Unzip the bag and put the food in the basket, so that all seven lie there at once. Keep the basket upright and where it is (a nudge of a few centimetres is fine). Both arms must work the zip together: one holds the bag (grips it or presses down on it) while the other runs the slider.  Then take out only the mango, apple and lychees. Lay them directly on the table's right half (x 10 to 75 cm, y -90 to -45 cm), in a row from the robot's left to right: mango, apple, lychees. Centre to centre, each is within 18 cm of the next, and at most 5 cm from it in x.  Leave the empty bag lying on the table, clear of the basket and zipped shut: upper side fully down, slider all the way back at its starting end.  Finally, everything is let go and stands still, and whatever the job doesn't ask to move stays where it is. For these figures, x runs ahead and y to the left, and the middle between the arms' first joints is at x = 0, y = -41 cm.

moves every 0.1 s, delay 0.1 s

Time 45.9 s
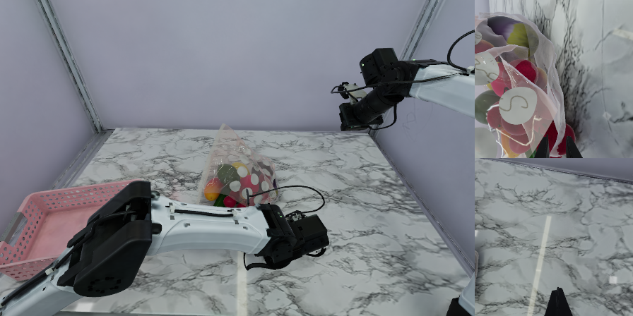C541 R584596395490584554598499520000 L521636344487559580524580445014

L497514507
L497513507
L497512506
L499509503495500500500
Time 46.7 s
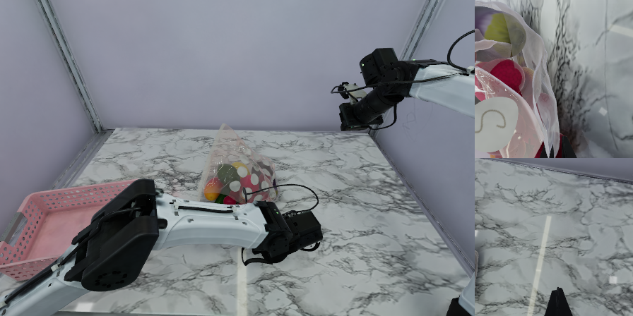C541 R584596395490584554598499520000 L519640346486563576524577440010

L502497496487501498490
L502498495491501499500
L501498495493501500500
L500499495495501501500
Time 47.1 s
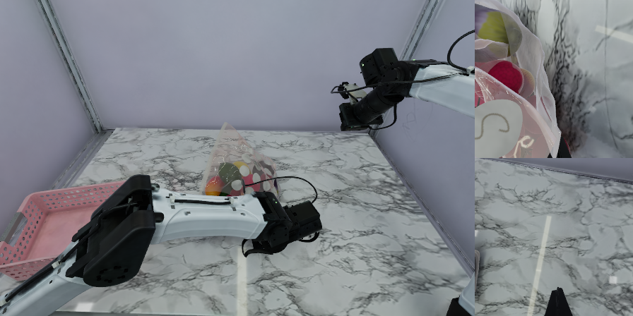C541 R584596395490584554598499520000 L520640346488570571527571435004

L500499495496501501500
L500499495496501501498
L500499495496501501498
L500499495497501501498
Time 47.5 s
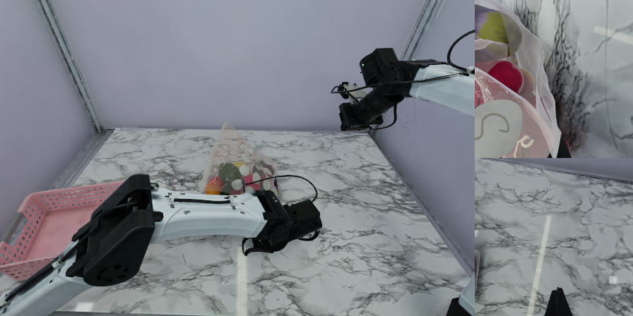C541 R584596395490584554598499520000 L520640347488571570527570434003

L500500495
L499501496
L498501497
L498501498
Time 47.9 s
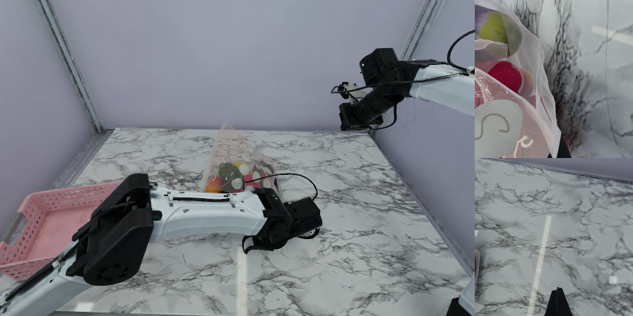C541 R584596395490584554598499520000 L520639346488572569527569433003

L498501498
L498501498
L498501499
L498501499
L498501499
L498501499
L498501499
L498501499
L498501499
L498501499
L498501499
L498501499
L498501499
L498501499
L498492499
L498482499
L498471499501500499498
L500460500502500497498
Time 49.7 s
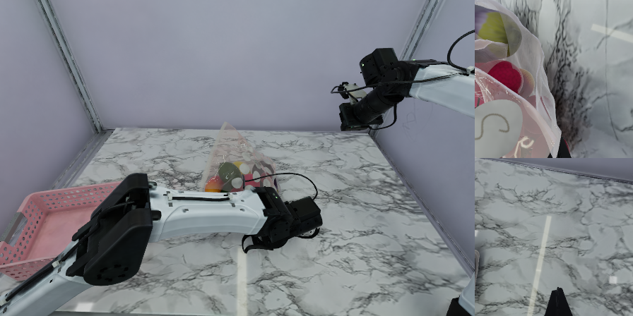C541 R584596395490584554598499520000 L519638346487572568526569432003

L502450501504500493498
L504439502505500491498
L507442504507499489498
L510447507509499488498
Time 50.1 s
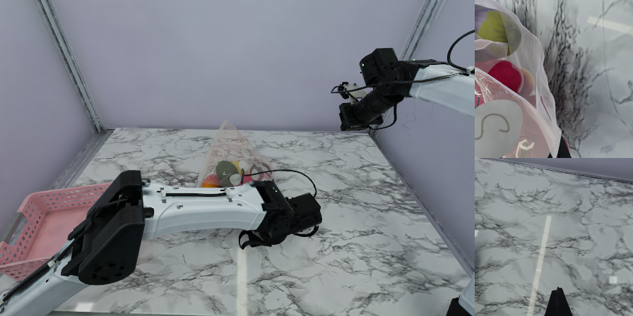C541 R584596395490584554598499520000 L516635344485575564522566428003

L515452511511498486498
L517454513512498486498
L518454513512498485498
L518454513512498485498
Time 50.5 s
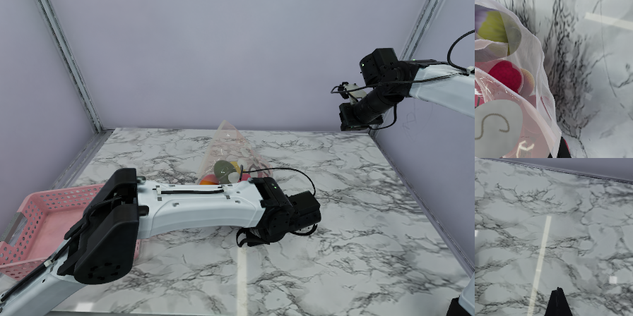C541 R584596395490584554598499520000 L515634343483576563520565427003

L517457513512498486498
L516461512511498487498
L513472511510498490498
L508486509508498494498
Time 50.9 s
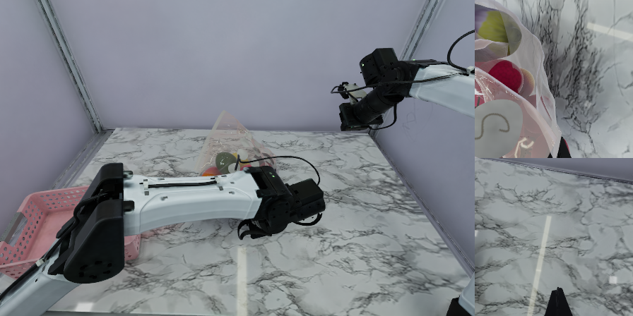C541 R584596395490584554598499520000 L518624344490574566526566430003

L504500505505499498498
L501507502
L500509500
L498510499
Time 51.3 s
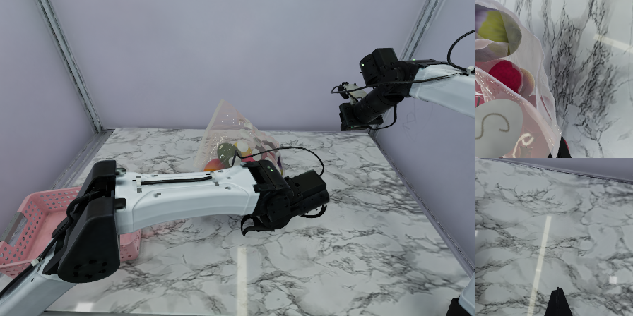C541 R584596395490584554598499520000 L520620346493570571531569435003

L497511498498500503498
L496511498498500503498
L496511498498500503498
L496510498498500503498
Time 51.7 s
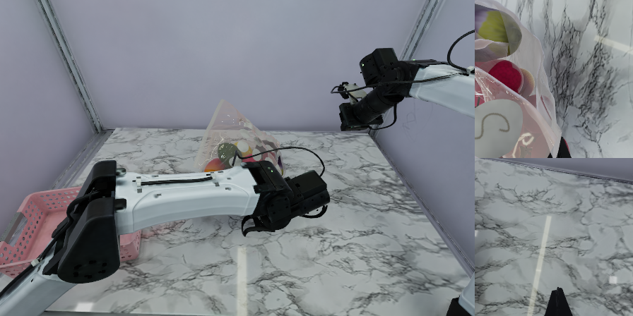C541 R584596395490584554598499520000 L520620346493570571531569435003

L498507499
L499505499
L499505499
L499505499
L499505499
L499504499
L499504499
L487499507500495500498
L475493514501489498498
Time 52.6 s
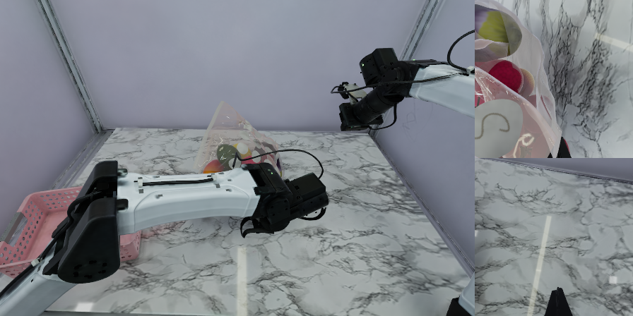C541 R584596395490584554598499520000 L520621346492570571530569435003

L468489519502486497498
L461479523503483495498
L456468529505480493498
L457461527507481492498
